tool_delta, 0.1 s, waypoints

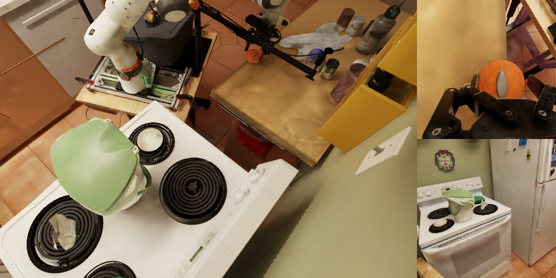R 224 805 862, -28 92 -27, -70 0 71, 88. Camera 826, 1 89 45, 100 -1 0

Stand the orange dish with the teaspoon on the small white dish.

R500500499500500500460
